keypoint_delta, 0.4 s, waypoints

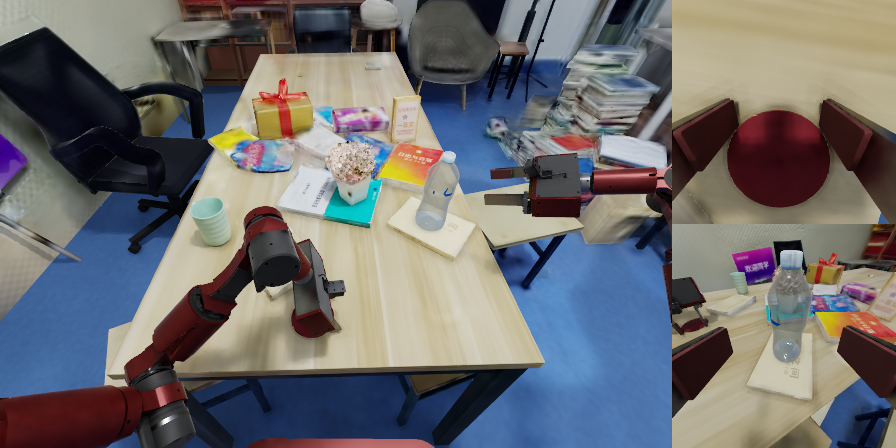R 337 431 550, -84 36 41, 44 0 90, 91. L -17 598 348, 32 95 7, 17 1 -99, 69. Base. Head 0 45. Camera 613, -1 70 71, 100 1 0

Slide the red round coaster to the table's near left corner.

R500500500498500496502500504 L483500489495500490502501500 B500500500 E500500
